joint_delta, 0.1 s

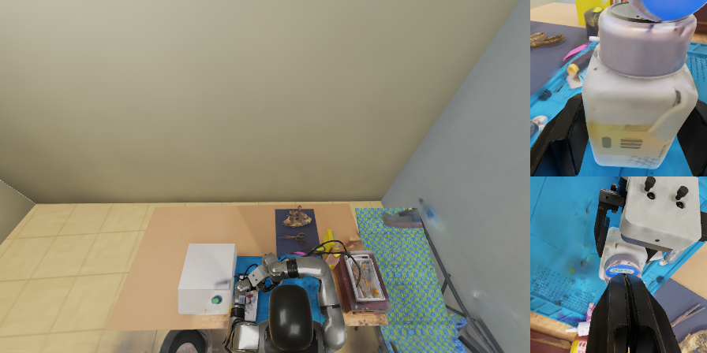R joints -116 -16 78 -1 26 64 73, 225 56 155, 0 -1 -100, 84 54 -1, 0. L joints -10 19 0 3 -7 -3 -65, 245 32 49, 31 -94 -17, -95 -31 0, 53. Camera -54 64 1114, 66 2 -75, 1 -100 -1

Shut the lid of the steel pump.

R520522505513496508478500 L500500500500500500500461
